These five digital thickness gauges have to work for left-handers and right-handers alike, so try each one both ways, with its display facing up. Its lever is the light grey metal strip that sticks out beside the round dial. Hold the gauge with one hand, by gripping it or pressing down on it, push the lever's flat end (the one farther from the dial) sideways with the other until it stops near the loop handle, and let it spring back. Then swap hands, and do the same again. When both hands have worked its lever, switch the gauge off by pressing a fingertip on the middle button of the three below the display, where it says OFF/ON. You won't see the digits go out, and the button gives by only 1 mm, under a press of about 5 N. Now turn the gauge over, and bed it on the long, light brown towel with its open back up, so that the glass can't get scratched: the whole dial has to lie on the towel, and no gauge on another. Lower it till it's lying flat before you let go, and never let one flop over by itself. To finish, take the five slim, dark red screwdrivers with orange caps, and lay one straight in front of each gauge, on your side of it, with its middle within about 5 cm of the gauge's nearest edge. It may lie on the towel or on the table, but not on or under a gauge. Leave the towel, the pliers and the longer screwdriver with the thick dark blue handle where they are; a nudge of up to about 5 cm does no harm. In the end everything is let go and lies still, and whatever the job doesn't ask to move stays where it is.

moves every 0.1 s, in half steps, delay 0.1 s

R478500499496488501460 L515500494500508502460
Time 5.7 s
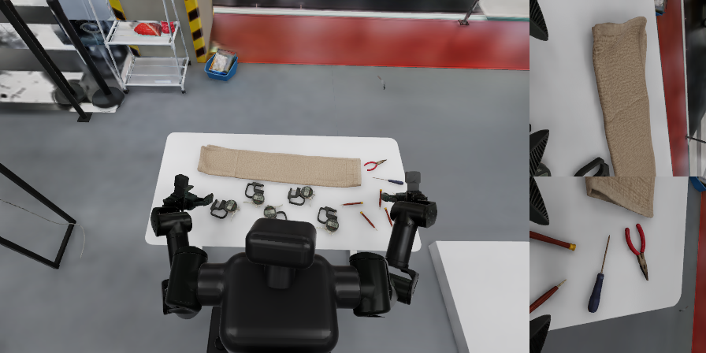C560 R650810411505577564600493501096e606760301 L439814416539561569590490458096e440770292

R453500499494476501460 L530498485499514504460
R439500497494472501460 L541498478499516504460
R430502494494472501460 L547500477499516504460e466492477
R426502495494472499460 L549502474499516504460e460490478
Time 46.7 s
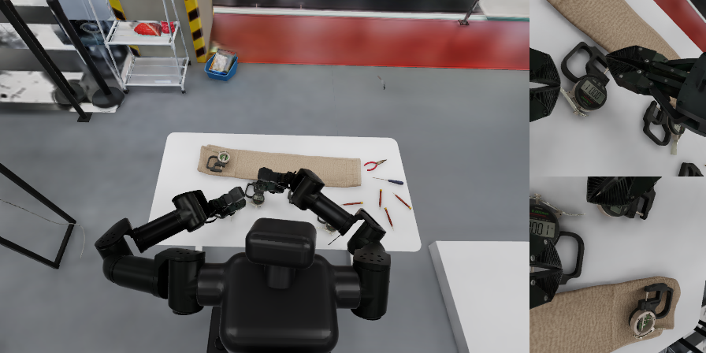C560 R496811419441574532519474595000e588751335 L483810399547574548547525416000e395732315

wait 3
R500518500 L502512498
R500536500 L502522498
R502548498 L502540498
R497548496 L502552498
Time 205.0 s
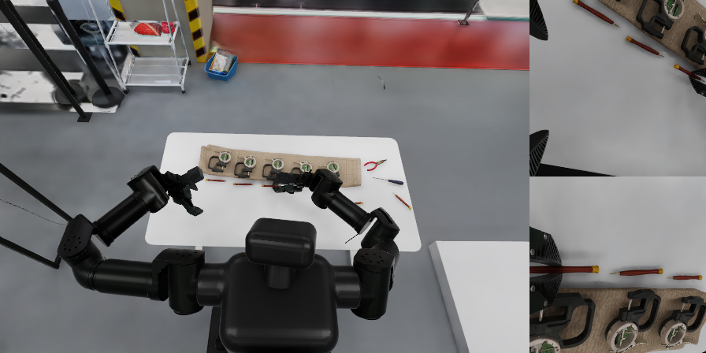C560 R515821423443577529503466594010e598747335 L442794389540590514532500405097e384709307

R498508498
hold
hold
hold
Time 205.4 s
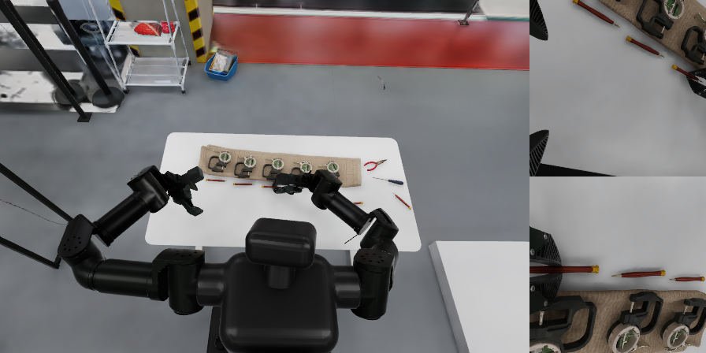C560 R515822423443577529503466594010e598747334 L442794389540590514532500405097e384709307

hold
R500500500500500500514
R500500500500500500508
R500500500500500500506
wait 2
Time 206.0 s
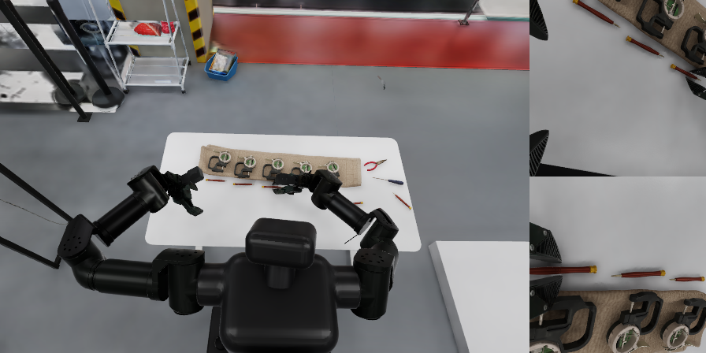C560 R515822423443577529502466594017e597747334 L442794389540590514532500405097e384709307

hold
hold
R500476500
R502452500
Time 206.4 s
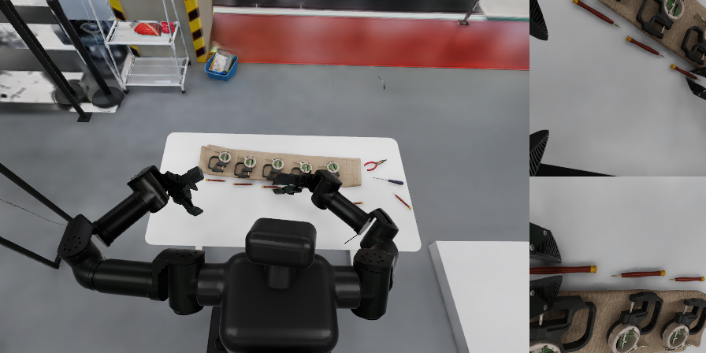C560 R515822423443577529502467594017e598747334 L442794389540590514532500405097e384709307

R530434499499498496500
R560434495495498491500
R576458495495500491500
R576480493495500493500
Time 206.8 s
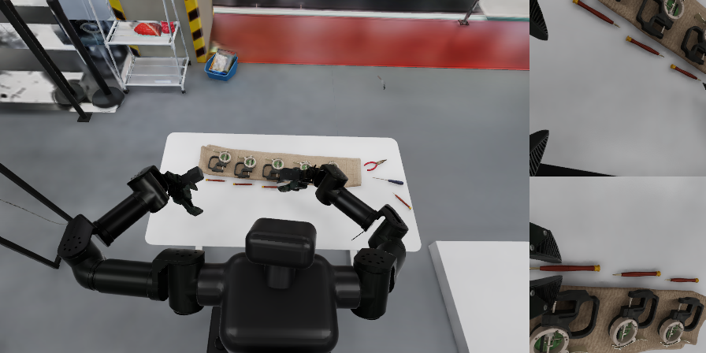C560 R522811421445580525500470595017e604743334 L442794389540590514532500405097e384709307

R579498488493500491500
R577496490495498493511
R575494491495498493511
R579496488495500491508
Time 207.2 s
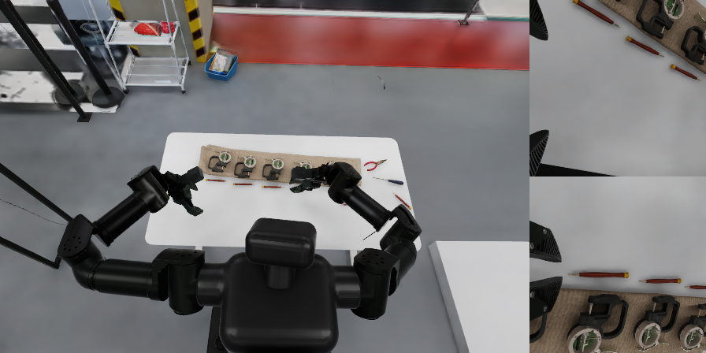C560 R536811417449584520497475597022e612739332 L442794389540590514532500405097e384709307

R575494489495500493500e529488479
R577496488495500493500e527488480
R577500488495500493500
R549500492497500494500
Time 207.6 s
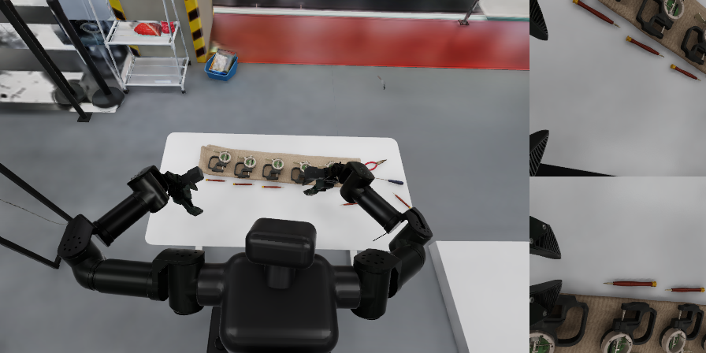C560 R551810414454587516494479598027e618736328 L442794389540590514532500405097e384709307

R550498494495500495500
R563496488493500493500
R581498490495502491500
R579498488495500493500
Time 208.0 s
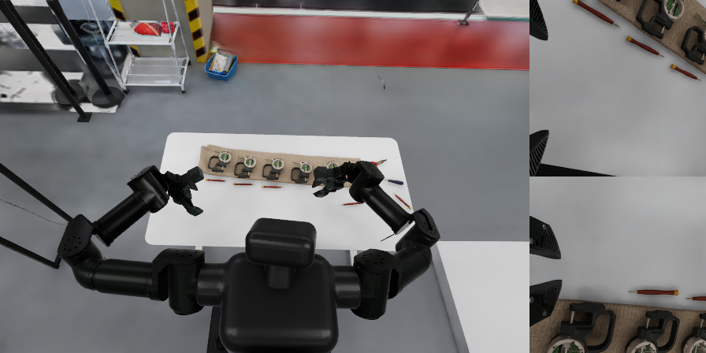C560 R562810412458590512493483598027e622733326 L442794389540590514532500405097e384709307

R579496488495500493500
R581496488495500491500
R579496488493500491500
R579498488493500493500
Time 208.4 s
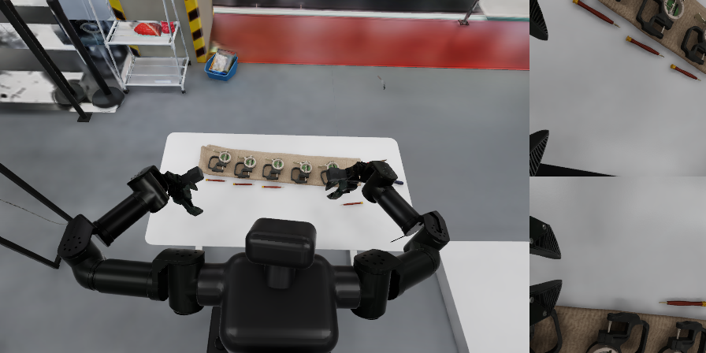C560 R577810409462592507491488599027e626729324 L442794389540590514532500405097e384709307

R579498488495500493500
R549498492497500494500
R549498492497500494500
R557498489495498493500
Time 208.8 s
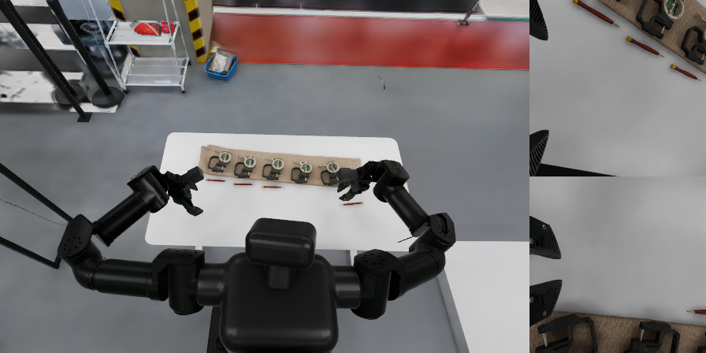C560 R589810406466594504489492599027e628727322 L442794389540590514532500405097e384709307

R567498490495502493500e505498493
R549496492495502495500e503500493
R539498492495500497500
R534498495497500496500
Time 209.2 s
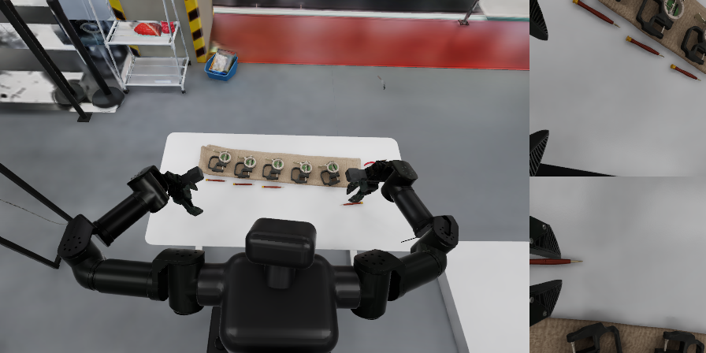C560 R599810404470595500489497599027e629726321 L442794389540590514532500405097e384709307

R530496497499500496500
R524498496497500496500
R520498499
R518496499500500498500
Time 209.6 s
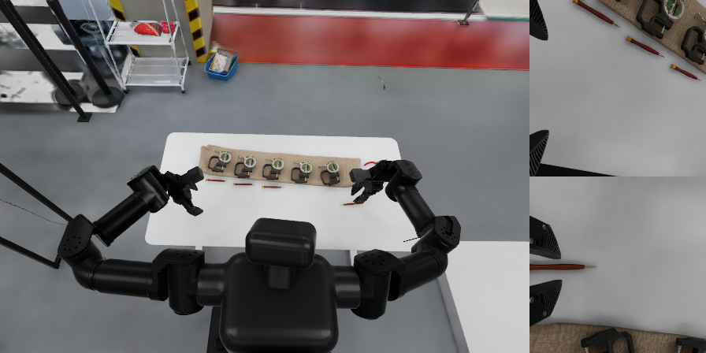C560 R604810403472596498488499599027e629725321 L442794389540590514532500405097e384709307

R516498498497500496500
R520498497
R510498500
R504498501
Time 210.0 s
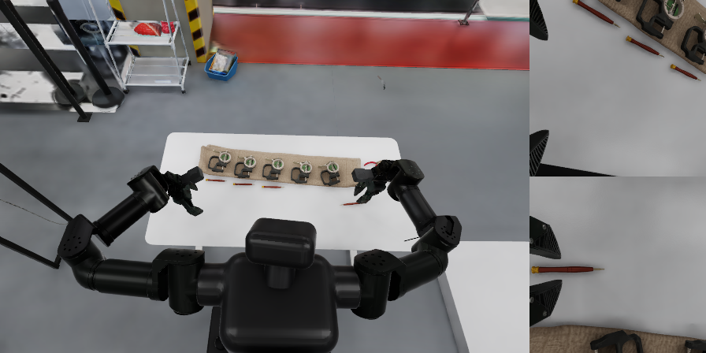C560 R607810403474596497488500599027e629725321 L442794389540590514532500405097e384709307

R504498499
R504498499
R502498500
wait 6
R496512501
R492526499
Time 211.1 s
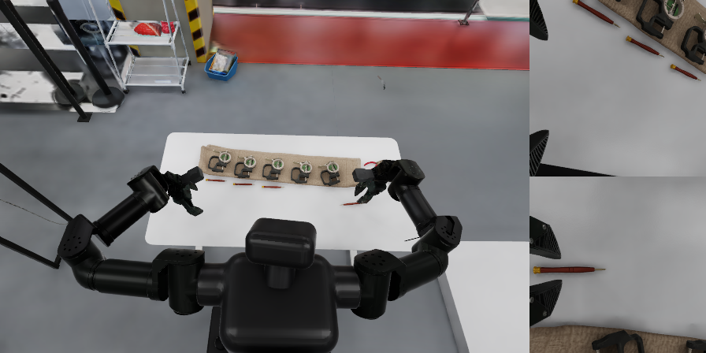C560 R607810403474596497489500599027e629725322 L442794389540590514532500405097e384709307

R486552498
R483568496
R487560494
R493546495
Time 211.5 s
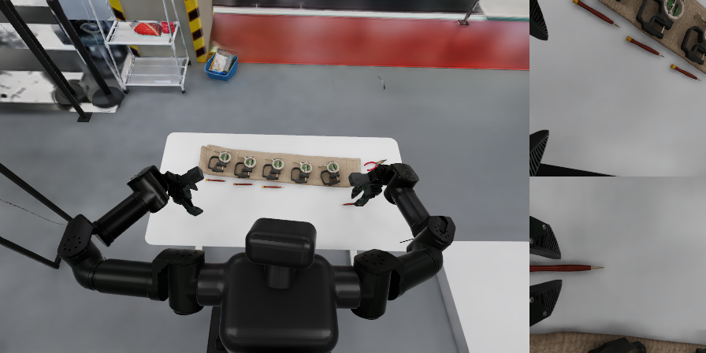C560 R606820403474596497489500599027e627728323 L442794389540590514532500405097e384709307

R498524498500500500473
R496510499498500500473
R496502501500498500481
R496502501500498500491
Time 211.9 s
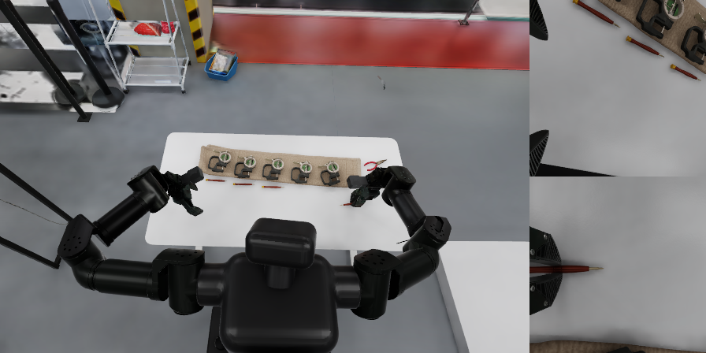C560 R605824403474596497489500599009e625730324 L442794389540590514532500405097e384709307

R498502498500500500491
R498502498500500500491
R498480500
R498456500
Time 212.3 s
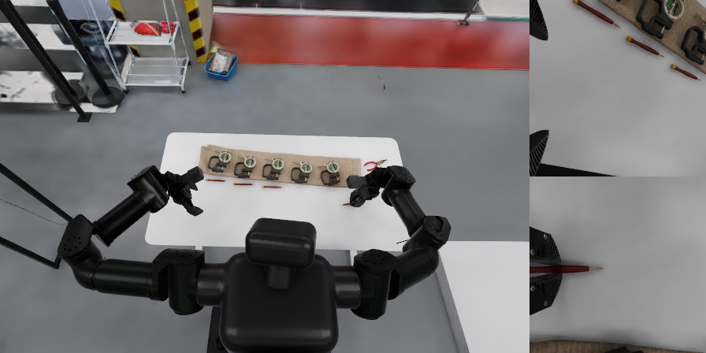C560 R605823402474596497488500599009e625730324 L442794389540590514532500405097e384709307

R475448512508502501491
R453454521514506500491
R455472511508502501491
R451488509508502501491
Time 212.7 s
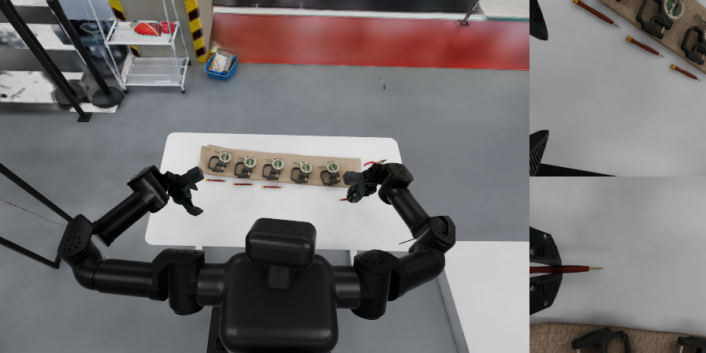C560 R599815405474596502490495599009e628728321 L442794389540590514532500405097e384709307

R444498517510504500491
R428500517510502502491
R424500520510504502491
R422500520512504500491e479532505
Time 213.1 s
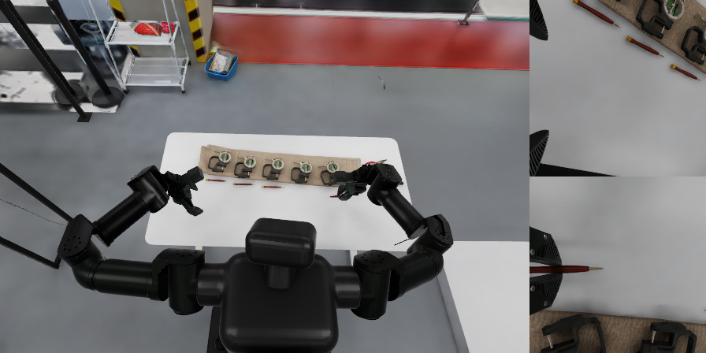C560 R587814408474596510494488599009e627730321 L442794389540590514532500405097e384709307

R422498520512502500491e475534506
R420500518511502504491
R424498520510504502491
R424498520510504502491
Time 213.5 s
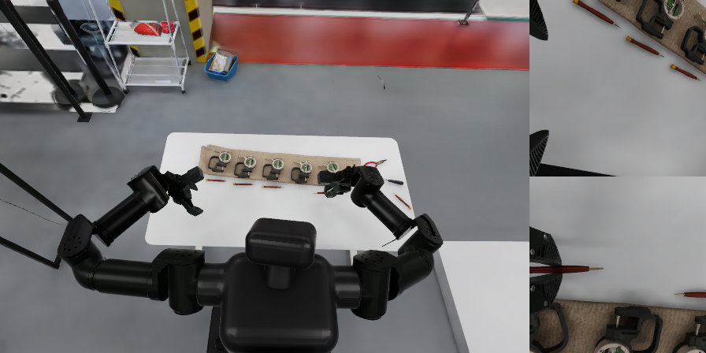C560 R573814413474595519497480598009e622735323 L442794389540590514532500405097e384709307

R449500510506500501491
R453502507506500501491
R442502517510504500491
R425500515510502502491
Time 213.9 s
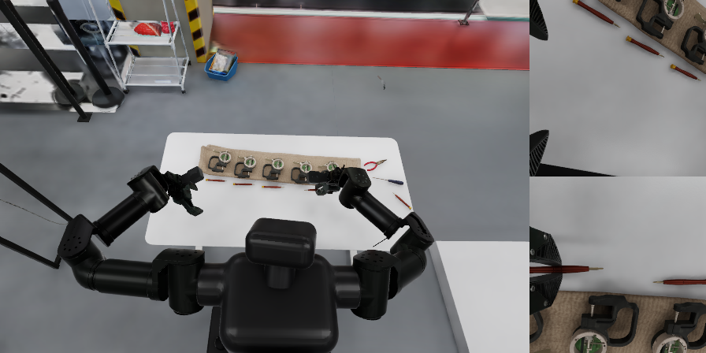C560 R563814416475593525499474596009e618739325 L442794389540590514532500405097e384709307

R449502508
R465508507504502501491
R469514511508504501491
R466518505506502501491
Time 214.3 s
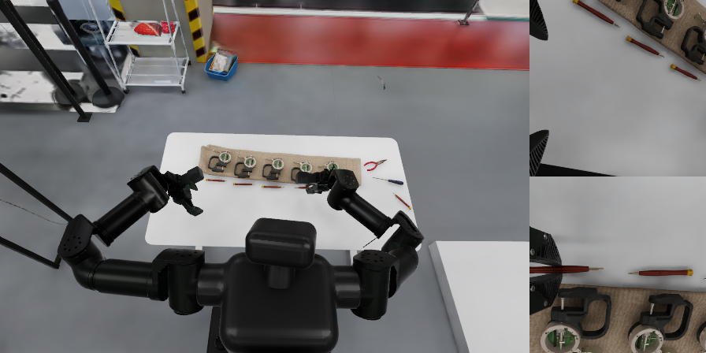C560 R553815419474592531501468595009e612742327 L442794389540590514532500405097e384709307

R474518500504502499491
R488508502
R494512499
R500514500
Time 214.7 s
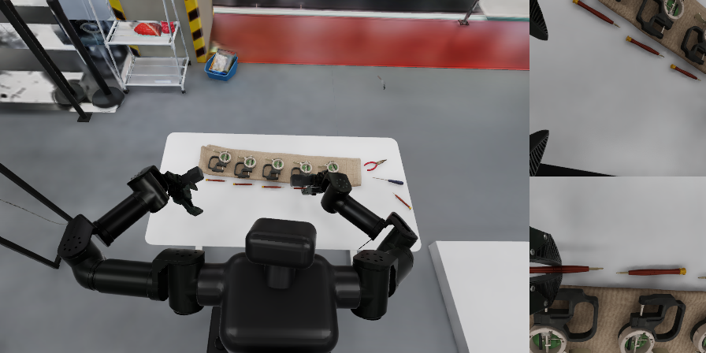C560 R549818419475591534502466594009e610745328 L442794389540590514532500405097e384709307

R500518498
R500516500
R498516498
R498512498
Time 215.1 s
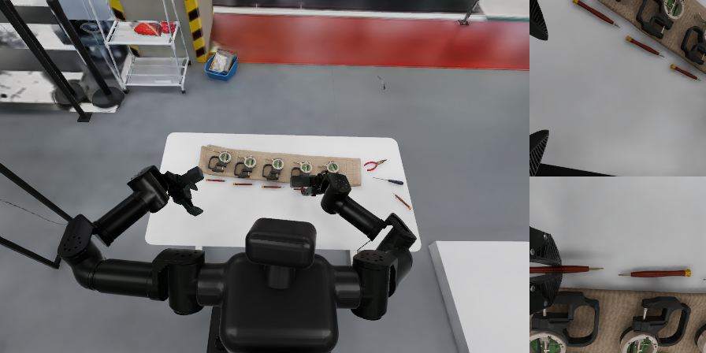C560 R549821420475591534502465594009e609745327 L442794389540590514532500405097e384709307

R498510498
R500504500
hold
hold
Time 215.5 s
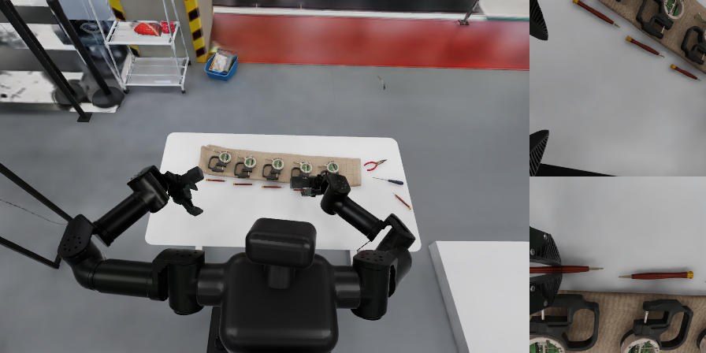C560 R549822419475591534502466594009e608746327 L442794389540590514532500405097e384709307

hold
R500502498500500500514
R500502500500500500508
R500500500500500500506
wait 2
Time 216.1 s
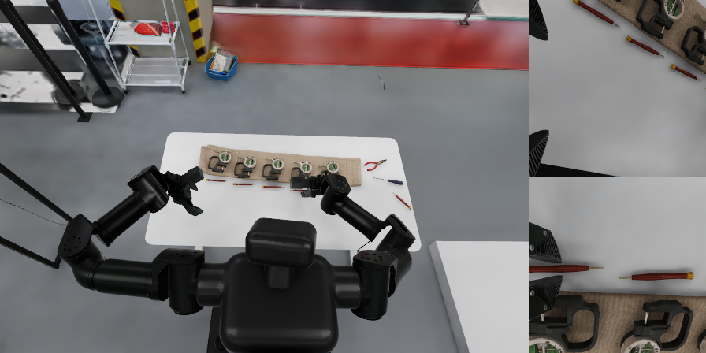C560 R549822419475591534502466594016e609746327 L442794389540590514532500405097e384709307

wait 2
R500476500
R500452500
R529436502501510506500
R559434499501520508500
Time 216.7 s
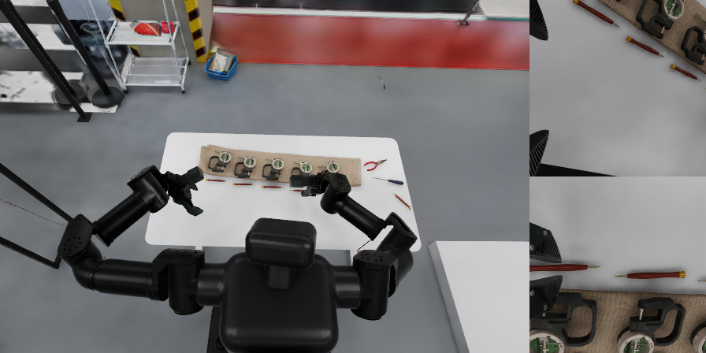C560 R549817418474591533504466594016e610745327 L442794389540590514532500405097e384709307

R580462494501522508500
R575488491501518508500
R581504486499520506500
R547502493500512502500
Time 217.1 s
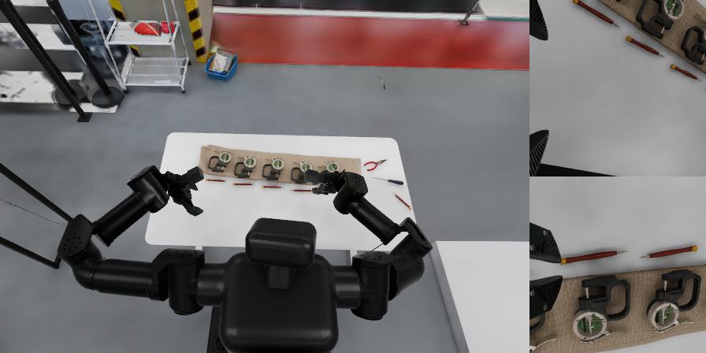C560 R563810417474589538519467592016e618742320 L442794389540590514532500405097e384709307

R547500493500512502511
R559500491499514506511
R583502489499520506508
R581500490501520506500
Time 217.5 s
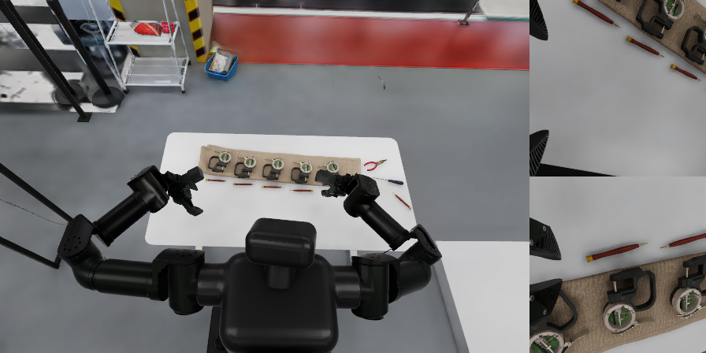C560 R573810416474588540529468590025e623741314 L442794389540590514532500405097e384709307

R579500486499518506500
R579500486499518506500
R552502494501512504500e510500472
R551502492501512504500e508502472
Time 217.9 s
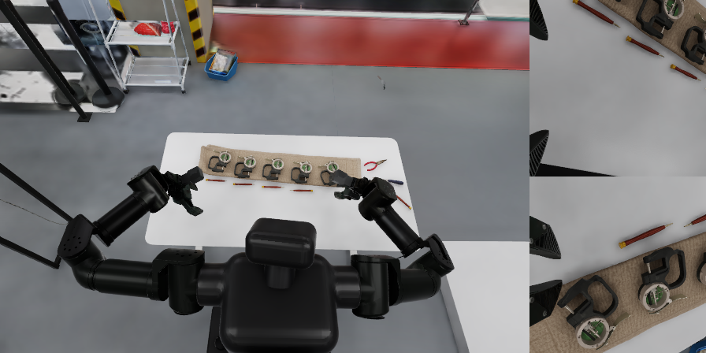C560 R588810414475587543542469586027e628739307 L442794389540590514532500405097e384709307

R559502489499516506500
R579502488499520506500
R552500494500512502500
R551502492500512502500
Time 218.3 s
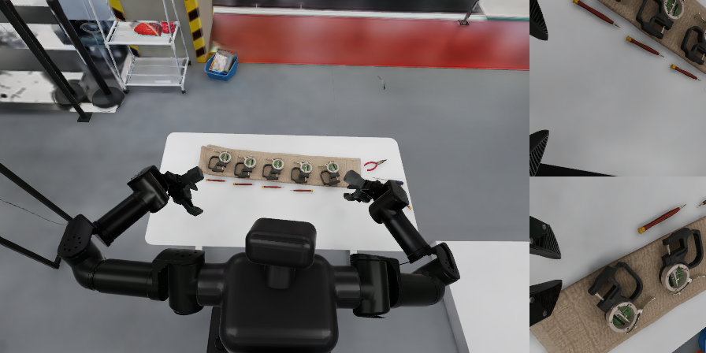C560 R598810412476586546552472581027e630738302 L442794389540590514532500405097e384709307

R561500491501516506500
R583502487499520506500
R551502492498512502500
R551500492500512502500
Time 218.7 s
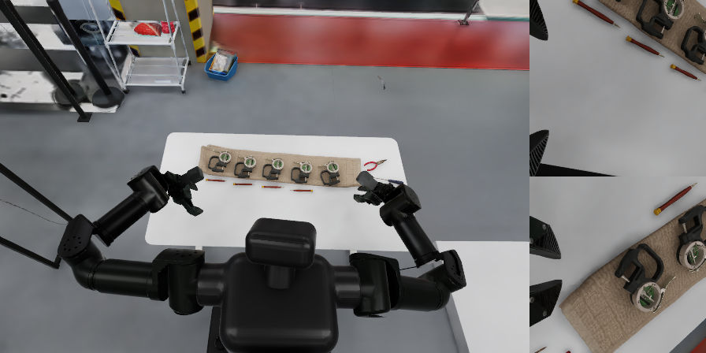C560 R610810410477585548561474575027e632736297 L442794389540590514532500405097e384709307

R563500490501514506500
R583502487499518506500
R581500488499520506500
R579500488501520506500
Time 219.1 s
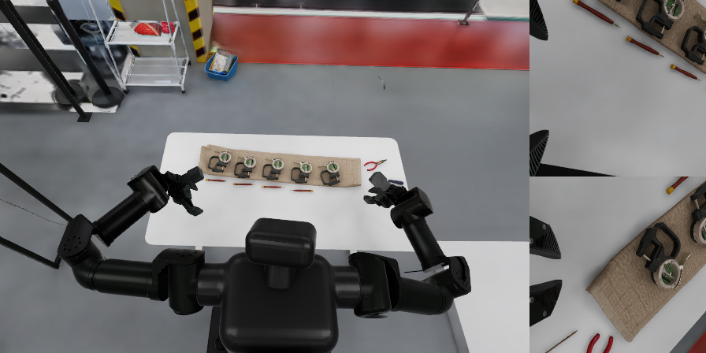C560 R622810408479584550569477568027e633735294 L442794389540590514532500405097e384709307

R579500488501520506500
R579500488499520506500
R579498490499518506500
R577498490501518506500
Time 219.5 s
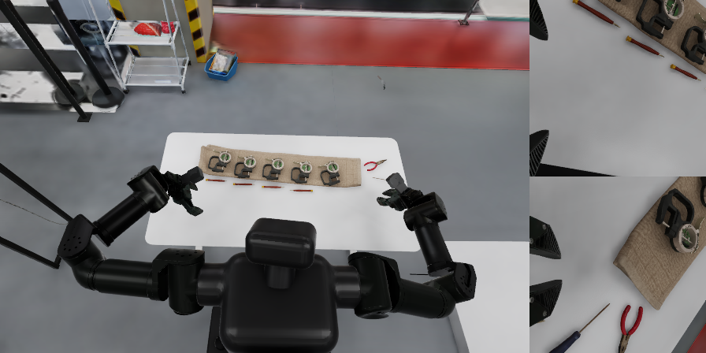C560 R637810406481583553579481558027e634734291 L442794389540590514532500405097e384709307

R579500488501520506500e495508497
R573500487499518506500e496508501
R563502490499516508500
R548498497501512506500
